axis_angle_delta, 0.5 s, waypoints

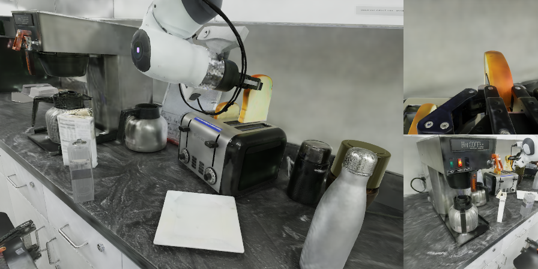R 693 -193 311, 96 -21 -17, -22 -98 0, 14. Camera 111 -470 382, 74 57 -35, 64 -77 10

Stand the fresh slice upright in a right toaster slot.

position: 0.7 -0.2 -3.9; rotation: 0.04 1.00 -0.08 1.8; gripper: 0.0
